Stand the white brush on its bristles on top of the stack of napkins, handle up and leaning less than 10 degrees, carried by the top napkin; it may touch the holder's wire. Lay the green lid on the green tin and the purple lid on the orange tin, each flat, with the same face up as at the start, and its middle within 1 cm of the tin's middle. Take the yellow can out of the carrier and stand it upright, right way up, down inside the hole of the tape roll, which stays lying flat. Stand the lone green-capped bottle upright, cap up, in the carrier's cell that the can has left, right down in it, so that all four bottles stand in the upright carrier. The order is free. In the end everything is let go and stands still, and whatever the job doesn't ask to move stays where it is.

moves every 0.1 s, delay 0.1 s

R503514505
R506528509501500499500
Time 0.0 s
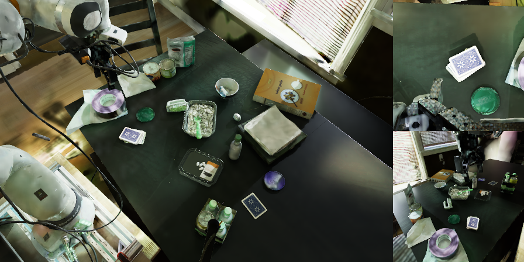C558 R417688414490597478432510573088e387586321

R508532511
R510540512502500498500
R512543514503500497500
R513544514504500497500
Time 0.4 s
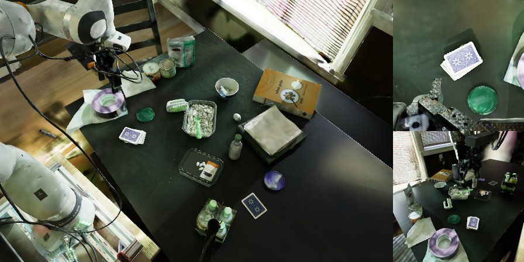C558 R418697417490597480432508573088e389586325

R514546514504501496500
R515546514504501496500
R515546514503501496500
R515546514503501496500
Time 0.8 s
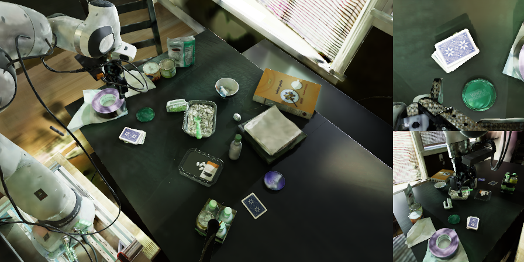C558 R421710421491598484432506573088e394588332

R516547515504502496500
R516547515504502496500
R516547515504502496500
R517547514504502496500
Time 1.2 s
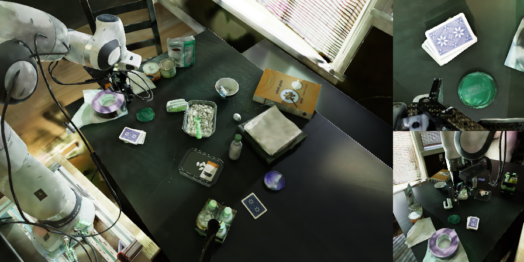C558 R423722426493599488433504574088e399590339

R517547514504502496500
R516547514504502497500
R516548515504501497500
R515547516504501497500
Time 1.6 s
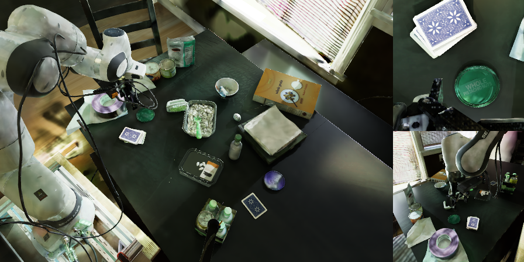C558 R427737430495600493433502575088e406595348

R515547517504502496500
R514545517503502496500
R512541517503501497500
R510534516503501497500
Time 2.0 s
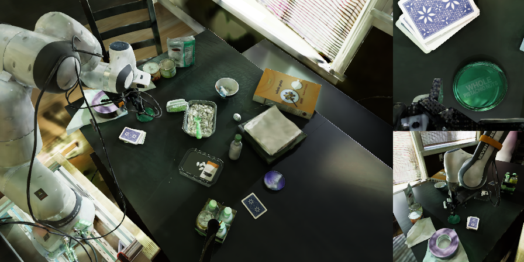C558 R430751433497600497434501575088e412601357

R509528514502501497500
R508523511502501497500
R507519510
R507515508
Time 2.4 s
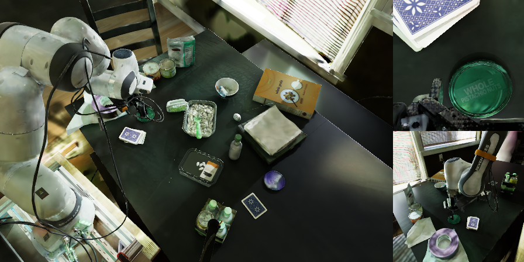C558 R431759435498600499434500575088e415606363

R507513508
R507511507
R507511507
R506511507
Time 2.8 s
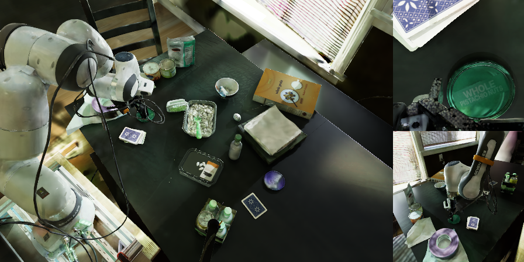C558 R431763436498600499434499575088e416609365

R506510506
R505507505
R505504505
R505502504
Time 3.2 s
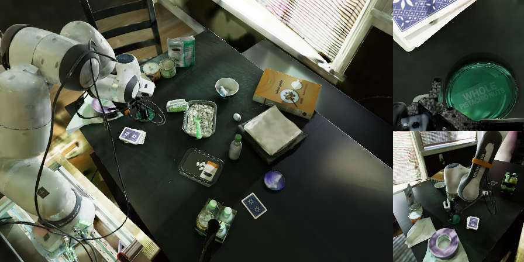C558 R432765436498600499434499576088e417611367

R505501504
R505501504
R504501503
R503501502
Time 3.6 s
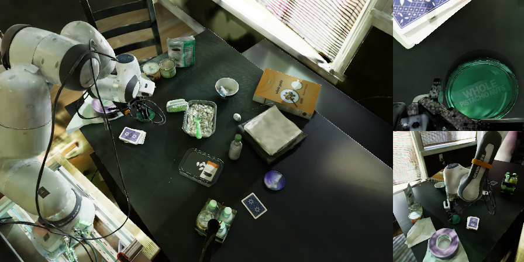C558 R432765437499600499435500576088e417611367

R501501501
hold
hold
hold
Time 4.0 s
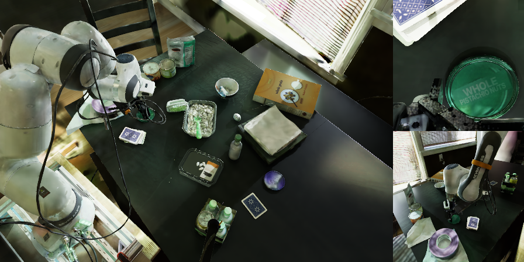C558 R433766438500600499435500576088e417612368

hold
R496508498
R493515496
R492516496
R494518496
R497517497
R500512498
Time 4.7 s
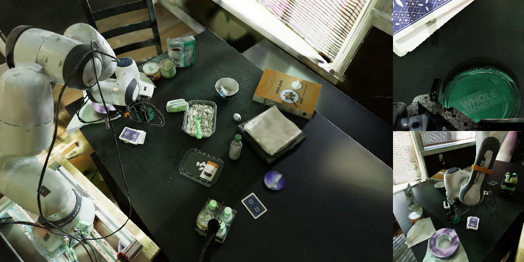C558 R431770437500600499435500576088e417614370

R501510500
R501508501
R501506501
R501505501
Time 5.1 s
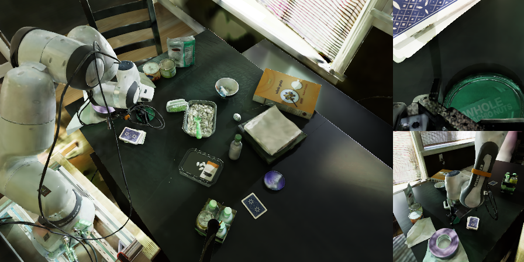C558 R431774436500600499435500576088e417616372

R503503503
R504502505
R506501506
R507500506
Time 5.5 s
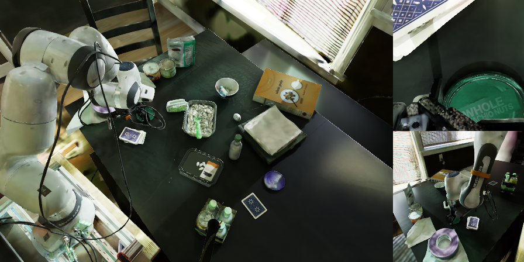C558 R432775437500600500435500576088e418617373

R505500503
R503500501
R501500499
R501500498
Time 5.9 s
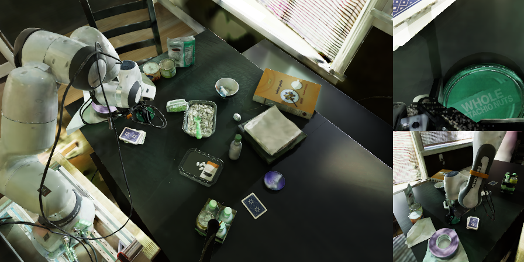C558 R433775439500600501435500576088e418618373

R501500497
R501500497
R501500497
R501500498
R501500498
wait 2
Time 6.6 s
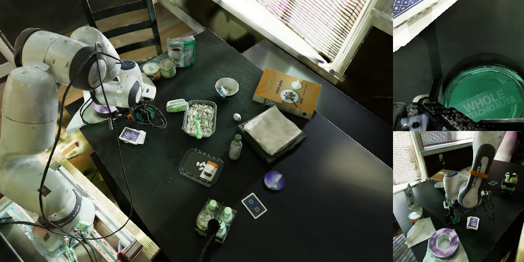C558 R433775439500600500435500576088e418618373

hold
hold
R498500500
R498500500
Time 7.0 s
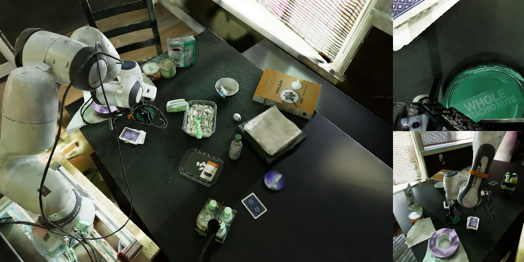C558 R434775438500600499435501576088e418618373

R498500501
hold
hold
hold
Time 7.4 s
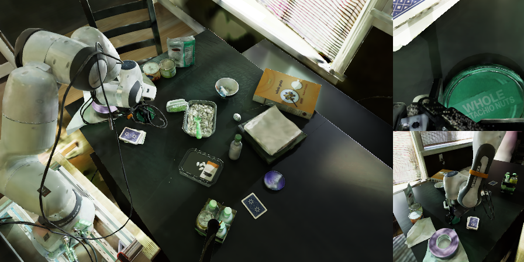C558 R433775438500600499435500576088e418618373

hold
hold
R500500500501500500488
R500500500501500500488
R500500500501500500489
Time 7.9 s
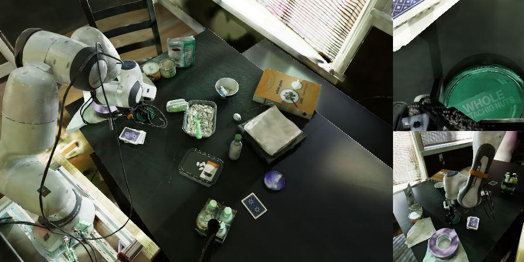C558 R433775438500600499435500576086e418618373

R499500499500500500491
R499500500500500500492
R499500500500500500492
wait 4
R500491500
R500482501
R505464514501501500490
R509448525502501499490
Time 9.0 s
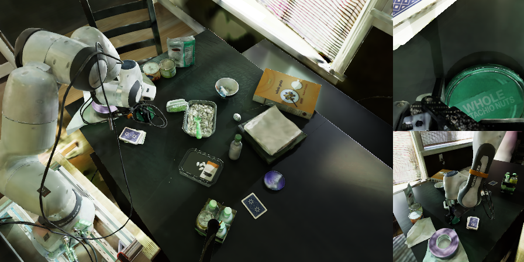C558 R433774439500600500434500576084e418617372

R515441541502502499490
R519440552503502499490
R518452552
R516464548502501500490
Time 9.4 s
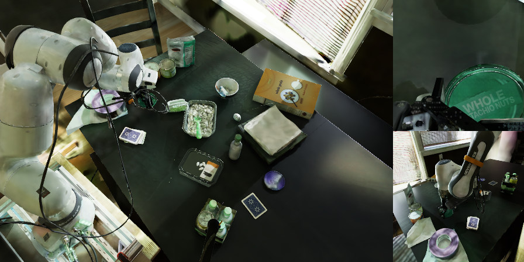C558 R437759452502600504435498576084e417613369

R514473544
R510484533
R509487535501501501490
R510488539
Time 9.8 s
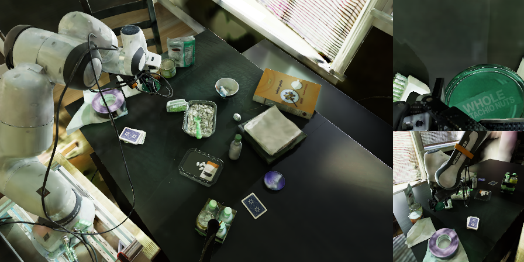C558 R441750464503600506435498576084e417613370

R511486544501502501490
R509489538
R508488540501501501490
R508488542501501501490
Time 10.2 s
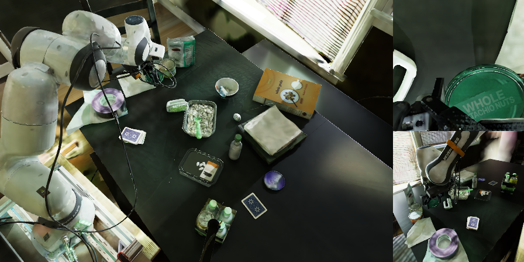C558 R445745474503600507436496577084e418617372

R509486547502501500490
R507488540
R508488541
R508488542501501501490
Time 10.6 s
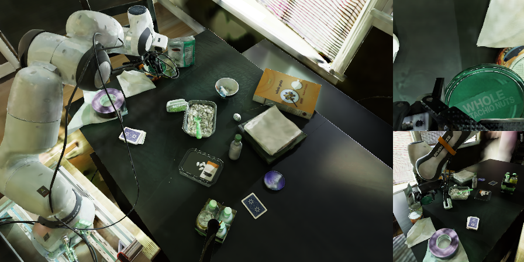C558 R448741483504599510436495577084e419621375

R509488543
R508489540
R507491536501500500490
R505494532
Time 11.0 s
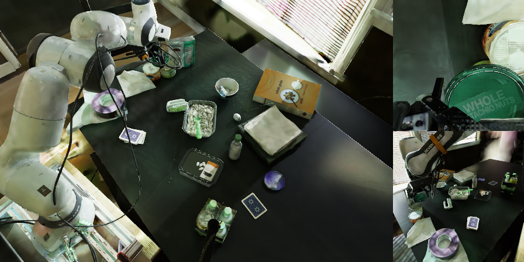C558 R451736494504599511437494578084e419628380

R503495527
R502496523
R501496520
R501496517
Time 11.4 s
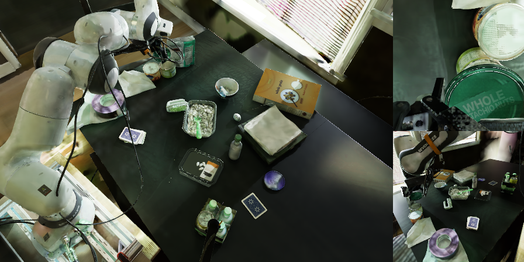C558 R453735500504599512437493577084e420633383

R500496516
R500496515
R499496515
R498498512
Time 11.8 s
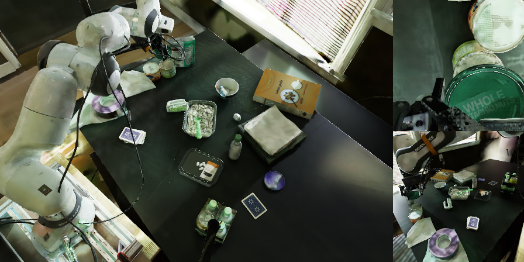C558 R454734503504599512437494577084e420637384

R497499510
R496500507
R496499506
R496499505
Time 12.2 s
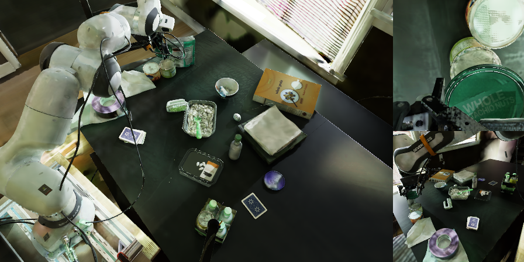C558 R455734505504599512437493577084e419639385

R496498504
R497499503
R499500502
hold
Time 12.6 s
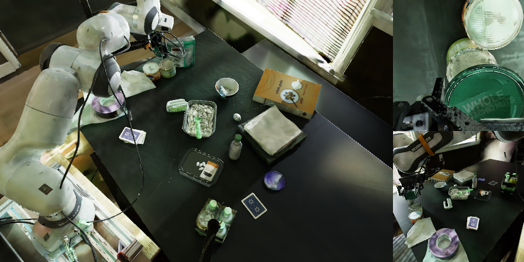C558 R453733506504599512437493577084e419640386

hold
hold
hold
hold
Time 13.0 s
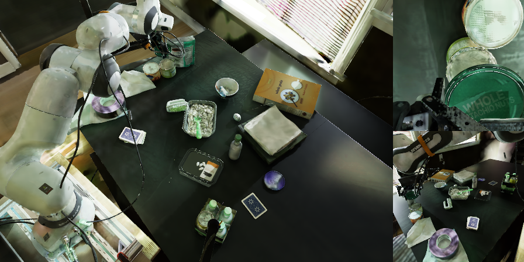C558 R454733506504599511437494577084e418641386

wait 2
R501514500
R502529501
R503534501
R506540505
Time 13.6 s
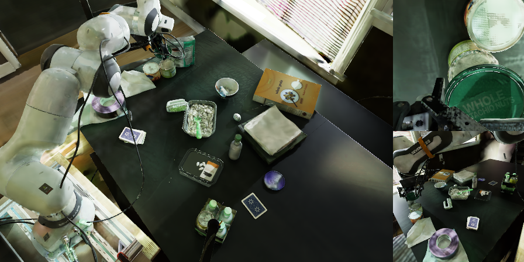C558 R454737505504599510437495577084e419642387

R508539509
R508533511503501499490
R508529513503501499490
R507523514504500499490
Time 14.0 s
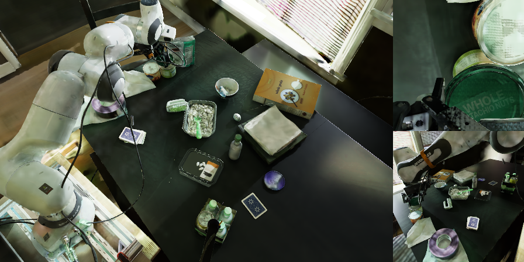C558 R455747504503600508437495578084e419649388

R507519514504500499490
R506516514503500498490
R505511512503500498490
R504510511503500499490
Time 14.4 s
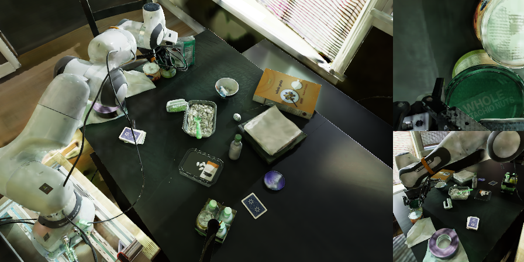C558 R456754506503600509437495578084e420656390

R504509509
R504508507
R504508506
R504509506
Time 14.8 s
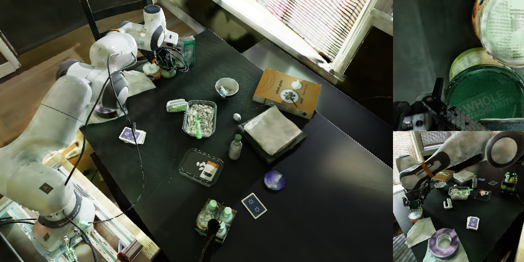C558 R457757508503599510437494578084e420660390

R503508506
R502506505
R501503503
R501501502
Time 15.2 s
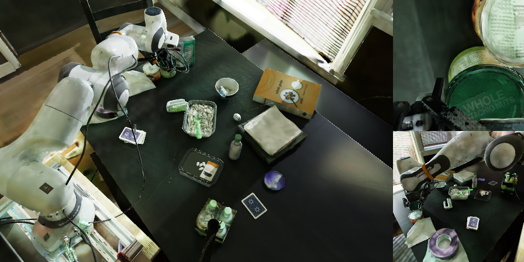C558 R457759508503599511437493578084e419663391

R501500502
R502500502
R501500501
hold
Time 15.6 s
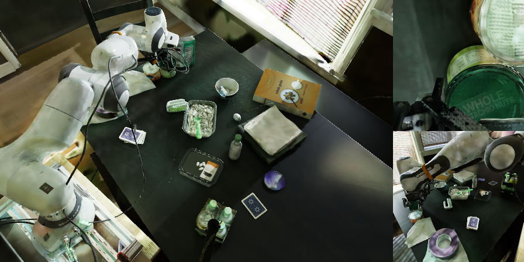C558 R457759509503599511437493578084e419664391

hold
hold
R501501500500500499514
hold
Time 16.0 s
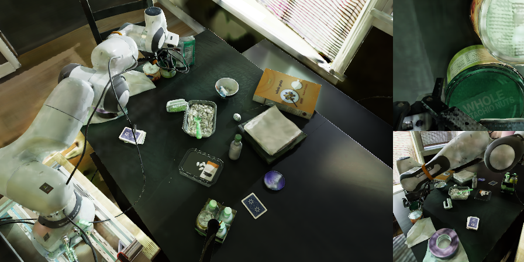C558 R457759509503599511437493578084e419664391

hold
hold
hold
hold
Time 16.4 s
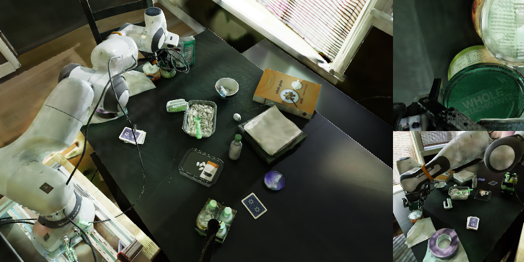C558 R457759509504599511437494578088e419664391

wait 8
R497496498
R494493495
R488481488
R483470479
R485457468498502501500
